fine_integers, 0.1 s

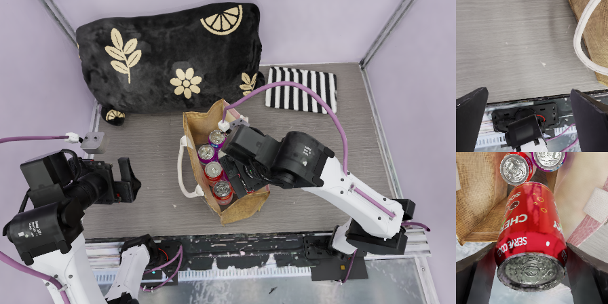R 164 -12 294, 28 28 -92, 49 -86 -11, 66. L 170 307 298, 62 -15 -77, -9 -99 12, 86. Camera -1 36 910, 37 0 -93, -4 -100 -2
16429,-1239,29365,-28032,-7063,-5102,6569,17046,30705,29827,28275,-742,9982,8554

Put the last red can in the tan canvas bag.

15674,-560,23198,-29906,-7151,-3774,5006,17053,30718,29848,28275,-741,10004,8560
